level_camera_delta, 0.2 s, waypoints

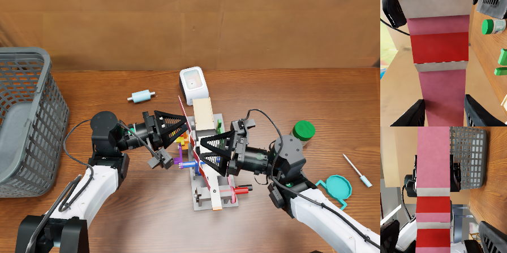R 30 591 257, -98 1 22, 1 100 -1, 83. L -27 583 326, 96 -1 29, 1 100 1, 39. Camera 866, -1 88 48, 100 1 0

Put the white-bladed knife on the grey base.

R524492491502498501501 L500500500500500500461
